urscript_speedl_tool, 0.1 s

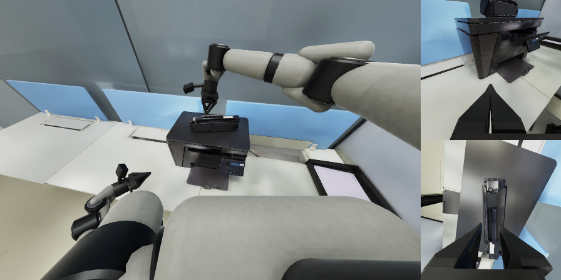R -16 297 495, -15 99 -2, -8 1 100, 33. L -291 511 276, 67 26 69, 72 0 -70, 0. Base. Camera 667, 0 71 70, 100 0 0

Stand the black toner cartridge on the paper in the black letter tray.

speedl(in_tool([-0.085, 0.035, -0.043, -0.08, -0.03, 0.08]), a=5) # right
rq_move(159) # right
speedl(in_tool([0.000, 0.000, 0.000, 0.00, 0.00, 0.00]), a=5) # left
rq_move(255) # left
set_base([0.000, 0.000, 0.00])
